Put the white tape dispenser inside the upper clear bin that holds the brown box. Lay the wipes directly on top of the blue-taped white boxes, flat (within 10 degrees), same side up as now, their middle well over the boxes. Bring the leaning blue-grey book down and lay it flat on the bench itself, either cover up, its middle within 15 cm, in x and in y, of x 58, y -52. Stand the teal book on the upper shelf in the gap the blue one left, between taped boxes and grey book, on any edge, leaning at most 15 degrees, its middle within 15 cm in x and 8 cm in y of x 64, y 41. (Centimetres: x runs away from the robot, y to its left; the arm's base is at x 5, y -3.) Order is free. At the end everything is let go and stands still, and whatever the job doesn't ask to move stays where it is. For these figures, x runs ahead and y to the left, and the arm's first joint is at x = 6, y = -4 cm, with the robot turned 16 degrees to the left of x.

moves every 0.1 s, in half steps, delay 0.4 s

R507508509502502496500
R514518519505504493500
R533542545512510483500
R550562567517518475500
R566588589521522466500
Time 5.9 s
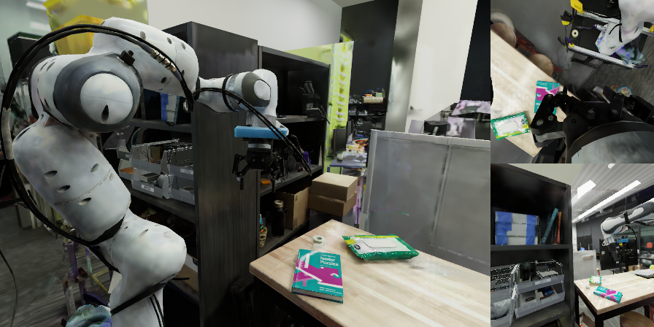C513 R512567426494597475402499518088e438497353

R579604601524524460500
R587612607522524459500
R588616609522524459500
R593614609522520464500
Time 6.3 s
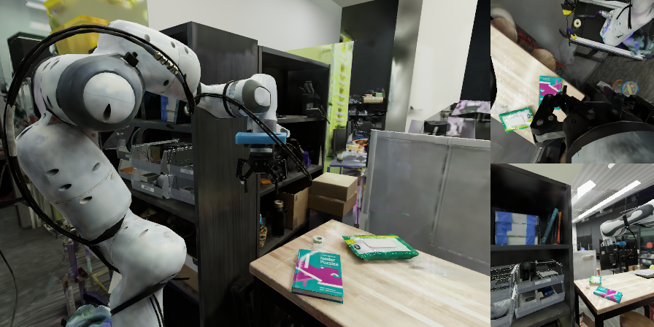C513 R518574435503599483403507524088e439497356

R596614611521518466500
R601612610521516470500
R605610610522512475500
R609610612524510480500
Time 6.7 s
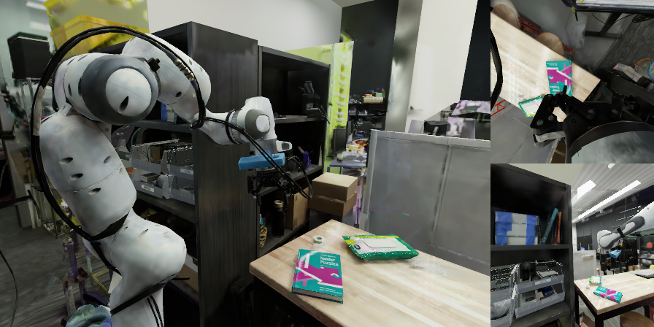C513 R530590452521598494409522536088e444495365

R617608613527508483500
R625602614533504490500
R630602612535502493500
R629594605540498498500
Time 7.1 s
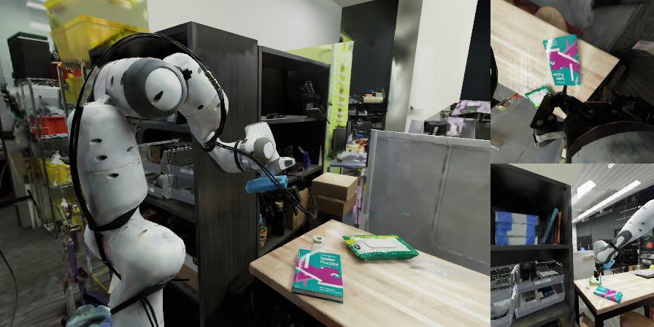C513 R543607467534594505415528544088e454496381

R625584599541494500500
R616568591542492503500
R608554583543492505500
R599536573541492507500
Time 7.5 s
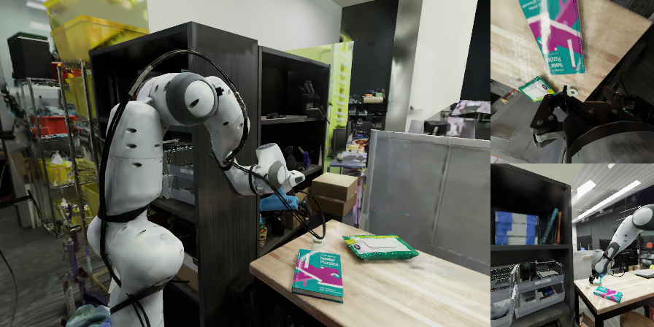C513 R558621482537590521416523550088e468502397

R593524563541494507500
R576512550533496505500
R561506541526498505500
R539502532519498502500
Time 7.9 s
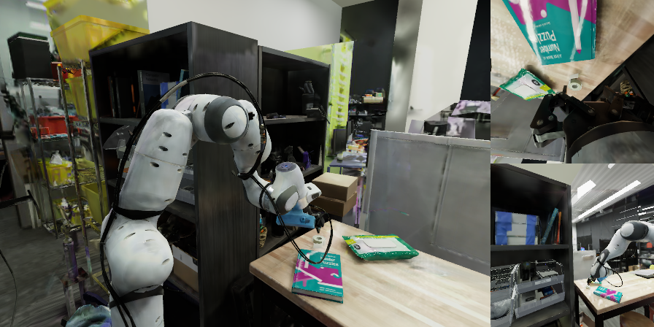C513 R571632493533586540414510550088e484513402

R523496527513498501500
R513494521509498499500
R509492515
R509492510
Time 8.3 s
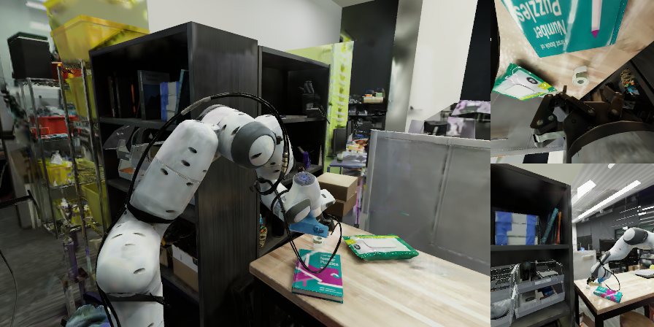C513 R580634497530581551413501549088e497520397

R510494507
R509496504
R507498503
R504500502
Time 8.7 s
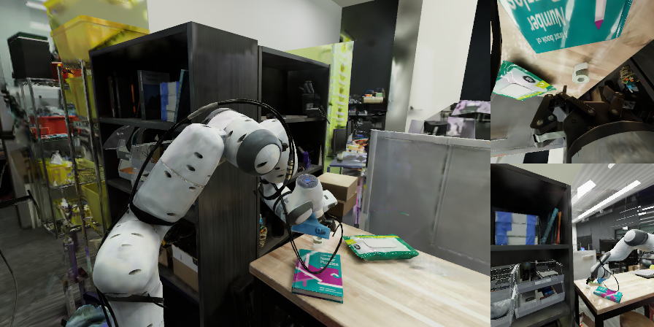C513 R580634499529580553413500549088e500522396

hold
hold
hold
hold
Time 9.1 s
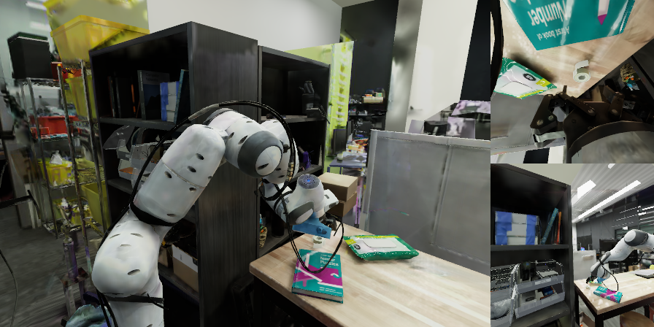C513 R582633499530579554413500549088e501523396

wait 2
R501504503
R502510505
R509524515498500499494
R513538525498500499494
R518554534498500499495
R522564540
R525566539
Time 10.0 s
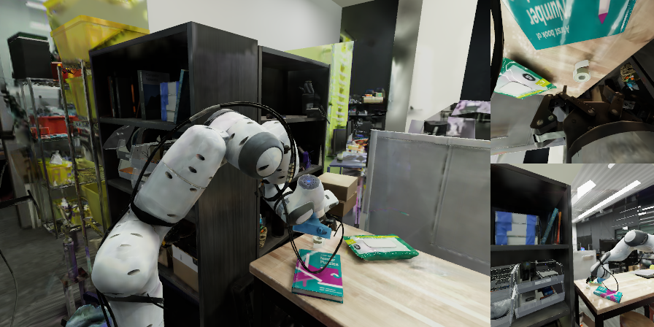C513 R581634500529579554413499549087e501524397

R526562535
R524552530
R522542525
R517530516
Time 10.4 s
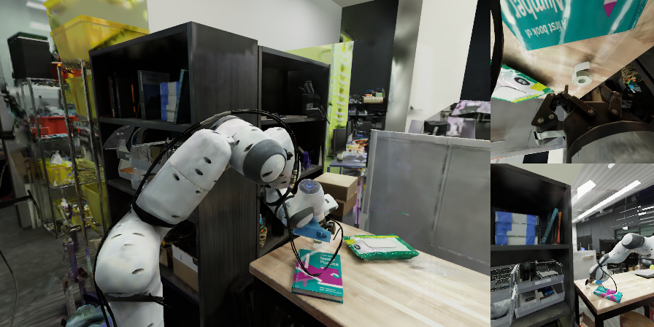C513 R583641504529579554412499548081e504529400

R514520513
R510512507
R509506504
R507504503
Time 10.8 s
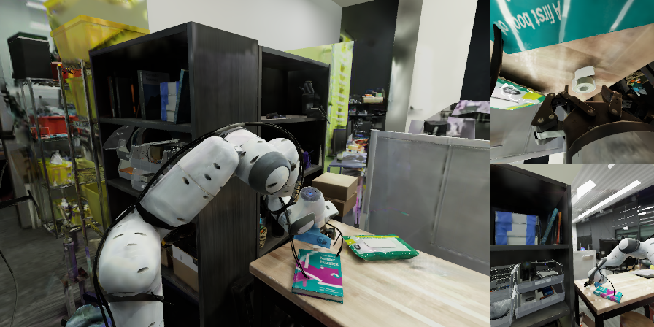C513 R585648507528579554413498549081e507535404

R506504502
R504506502497500497460
R501506503497500497460
R501504503499500497460
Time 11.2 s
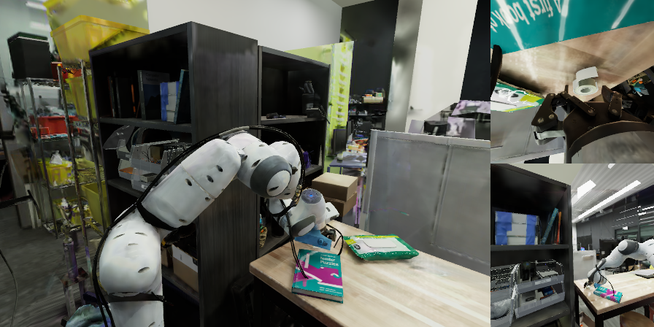C513 R586649508529579555413498549081e507537405

R502502501500500500460
R503500499500502500460
R502500496501502503460
R501500498501502503460
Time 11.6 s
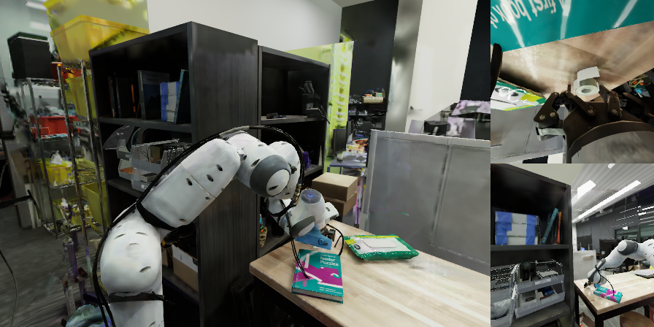C513 R586650508530579554412500548061e507537406

R498500499499502502460
hold
hold
hold
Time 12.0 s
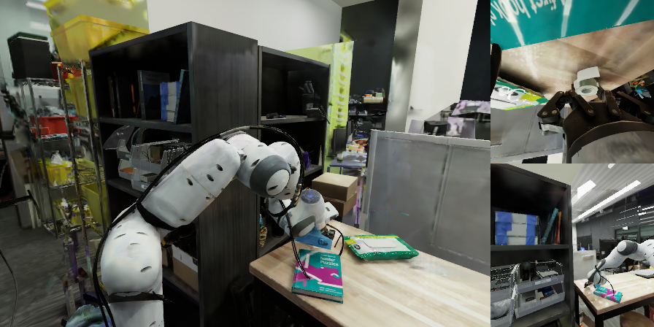C513 R586650508530579554413500549054e507537406

hold
hold
hold
hold
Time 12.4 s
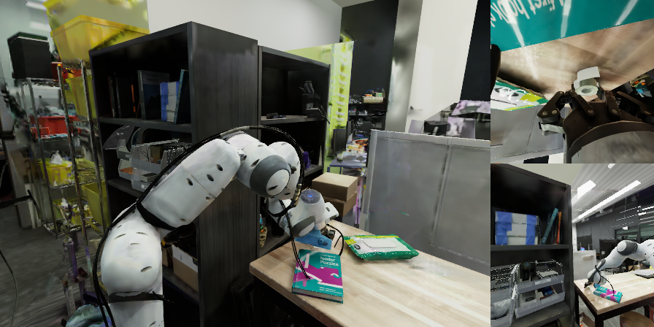C513 R586650509530579554413500549054e507537406

hold
R497500497
R497500497
R497500497
R497500497
R497500497
R497500497
R497500497
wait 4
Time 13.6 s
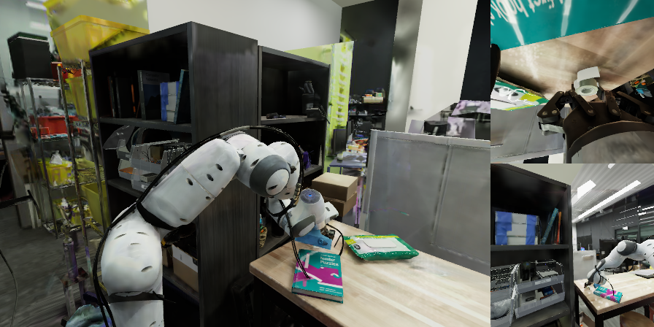C513 R586650509530579553413500549054e507537406

R497488497
R495476496
R485450489
R475424483496500498490
R442406467489502500490
R413398450480506500490
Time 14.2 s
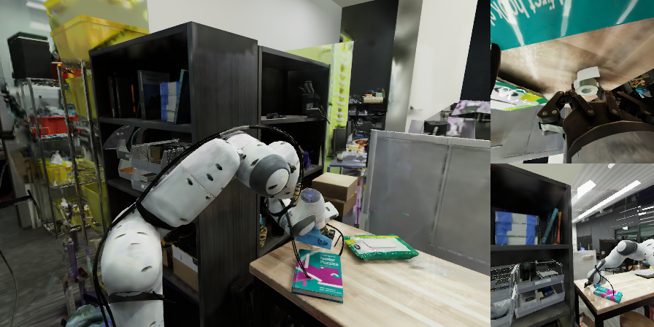C513 R586649508530579553413500549054e506536406

R372410432471508501490
R340420421465512500490
R320432417466512498490
R313440414470510498490
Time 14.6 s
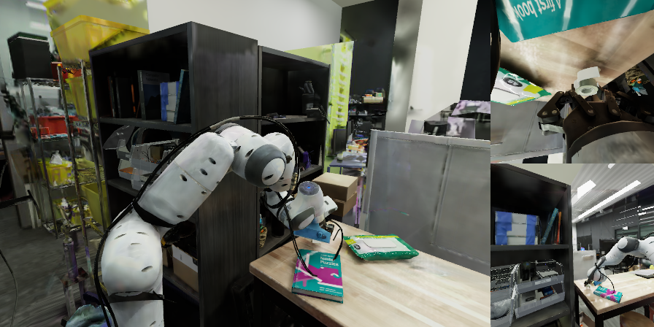C513 R582641506530582550413502549054e498527406

R310448416475508498490
R313456418479506498490
R313460424484504497490
R310458432486502496490
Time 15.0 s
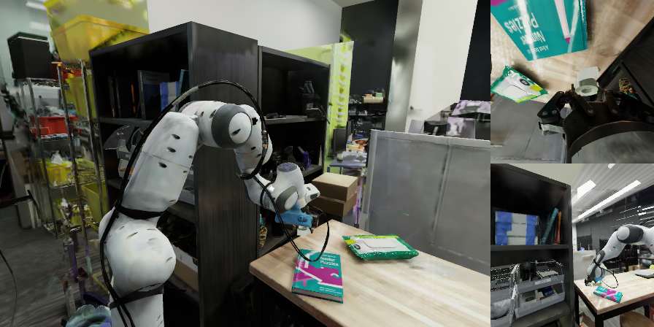C513 R561631497532589532416512553054e478511407

R305454443491500496490
R302450450493498495490
R300446458496496494490
R298444464497494492490
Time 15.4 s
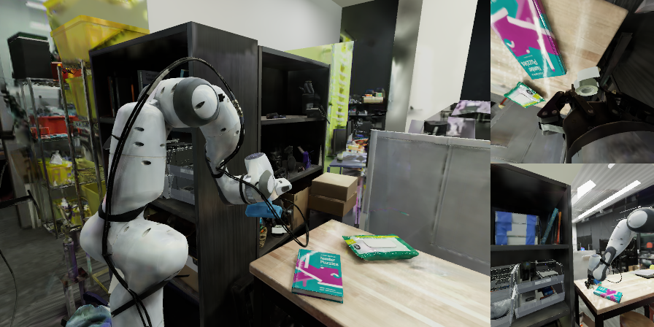C513 R535626485535592519419519555054e461500396

R299444473499492491490
R301444478502490490490
R302444489504490491490
R304446497506490492490
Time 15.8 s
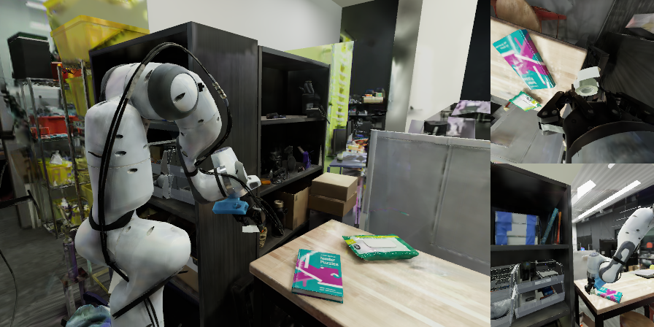C513 R506621478536592514420523556054e452496380

R303446514507492494490
R304448525509492495490
R308450546512492497490
R311448565512492497490
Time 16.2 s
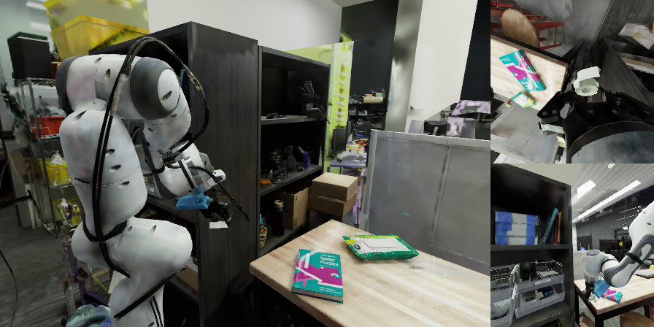C513 R477615475540591514420526554054e446495366

R317446593513494499490
R319446614515494500490
R324450636517494501490
R329454651517494501490
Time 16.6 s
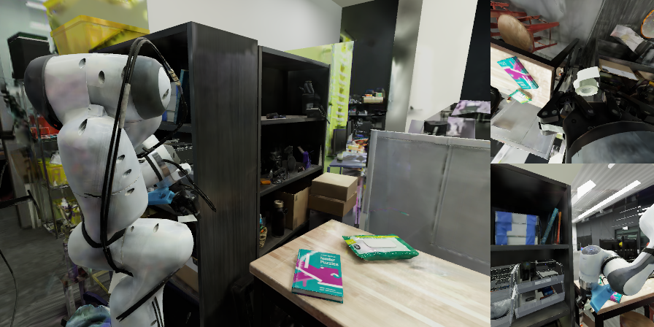C513 R449608477542589520420525554054e442495362

R338452666520494498490
R343448674524494495490
R346442678527494492490
R346438678530492491490
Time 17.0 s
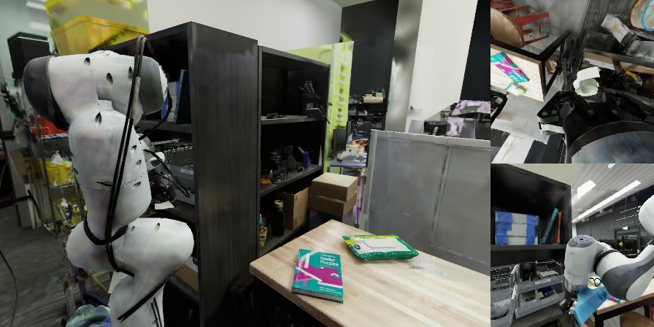C513 R427598491543585530420520556054e439495369

R343430674534490491490
R342426672537490490490
R341420665541488489490
R339416658543486490490
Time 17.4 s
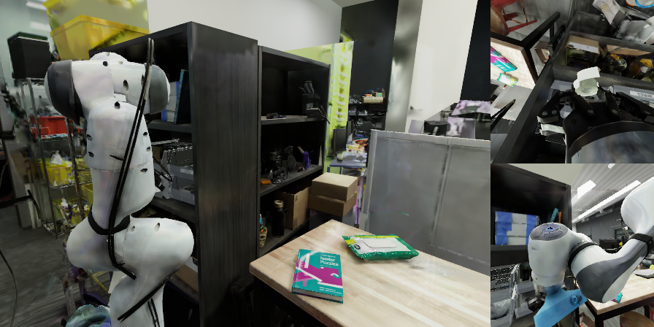C513 R410587512548577543421516559054e436496386

R346422641542486494490
R357430626539486495490
R383452600529488497490
R405470579520488500490
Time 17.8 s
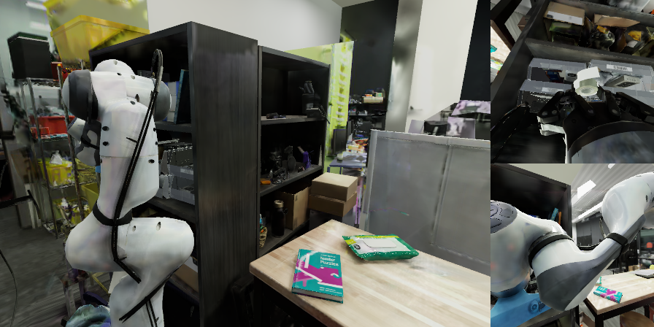C513 R392572533551560561419509558054e431501402

R433492554508492501490
R451504538502492501490
R462510527497494501490
R465514520497492501490
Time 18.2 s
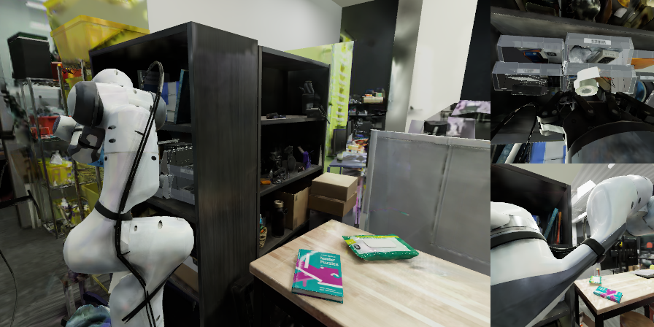C513 R378561546551544574417501556054e426506412

R466516518497492501490
R467516516496492500490
R470516515496492500490
R477512514496494500490
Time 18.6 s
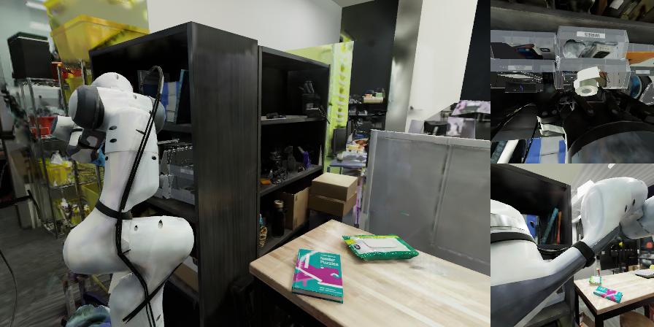C513 R376559549551543575417500556054e424508415

R485506511
R491500507
R495498502
R499496497
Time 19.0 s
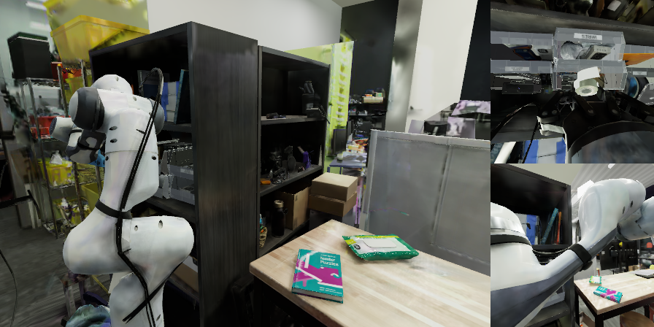C513 R373561550549543575416500555054e423509416

R502498496
R504500495
R506500496
R506500496
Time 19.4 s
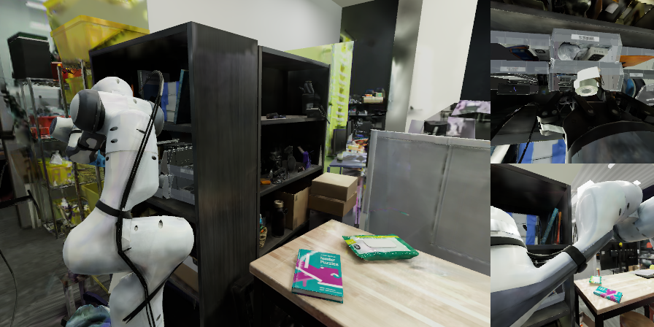C513 R371561551548544576416501553054e423510418

R506500496
R504500495
R504500495
R502500494
R502500494
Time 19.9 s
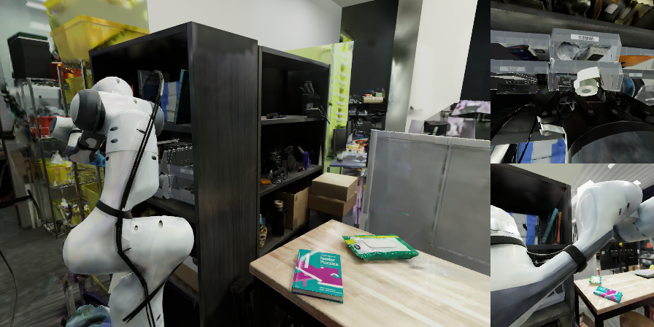C513 R371561551548544576415500553054e423510418

R509502504
R515502511503500499490
R533502536503502497490
R547502557506504496490
R562502585509504495490
R570506606509506495490
R569510619509506495490
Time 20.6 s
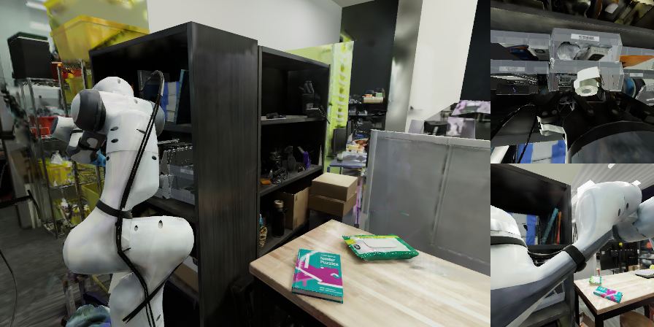C513 R373561553548544576416500554054e424510418

R565512623508506497490
R552518613505504498490
R543522603
R529528584499502502490
